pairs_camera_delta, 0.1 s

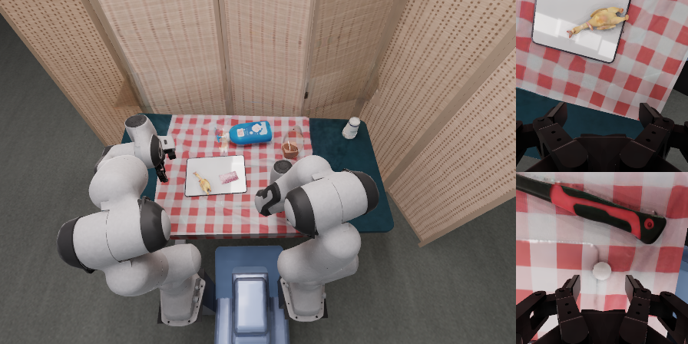R 89 146 1300, -1 51 86, 5 86 -51, 55. L -403 -1 1192, -1 51 86, 33 81 -48, 85. Camera 1251, 1 -51 -86

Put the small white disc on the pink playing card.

R: position x=+0 y=+0 z=+0 grip=+1 | L: position x=-2 y=+0 z=-1 rotation rx=+0.0 ry=+0.1 rz=+0.1
